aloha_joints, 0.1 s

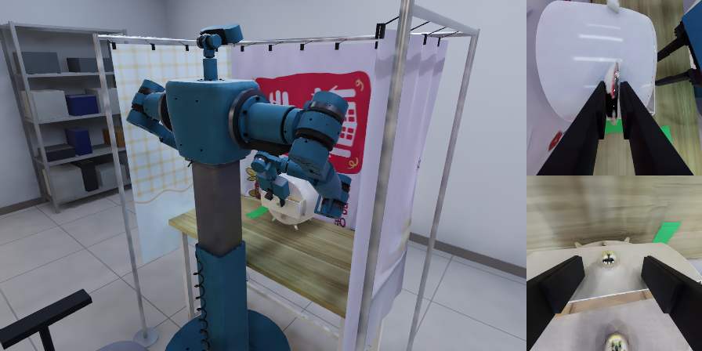R joints 142 -100 -5 103 27 -100 108, 349 2 155, 43 15 -89, 0 99 16, 60. L joints 34 94 -49 -87 -58 100 25, 462 73 266, 0 -53 -85, -100 -1 1, 12. Camera -692 -782 750, 72 60 -34, 64 -77 0
[0.598, 1.638, -0.853, -1.515, -1.014, 1.747, 0.439, 0.17, 2.485, -1.739, -0.081, 1.797, 0.465, -1.740, 1.886, 0.84]

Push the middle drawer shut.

[0.596, 1.634, -0.856, -1.513, -1.014, 1.748, 0.438, 0.10, 2.492, -1.736, -0.086, 1.791, 0.462, -1.731, 1.880, 0.83]
